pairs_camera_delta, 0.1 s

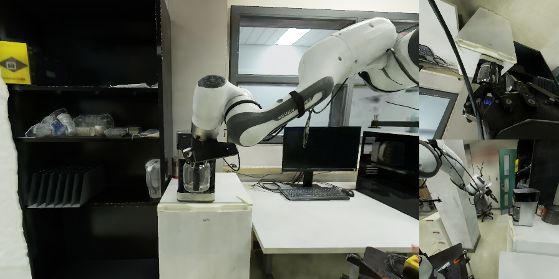R -41 93 652, -13 70 70, -93 16 -33, 42. Camera 443, 1 -99 -14

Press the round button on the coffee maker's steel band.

position x=-42 y=-14 z=+9 rotation rx=+8.0 ry=+5.8 rz=+4.0 grip=-11
